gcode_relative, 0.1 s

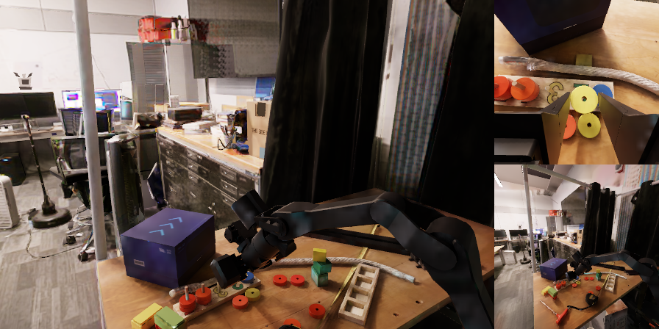R 545 37 60, 64 -5 -77, -7 -100 0, 33. Camera 51 462 506, 71 -65 -27, -68 -73 -2

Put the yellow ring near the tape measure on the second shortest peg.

G91 G1 X0.2 Y0.6 Z-1.0 A0.0 B0.0 C0.0 S27.2
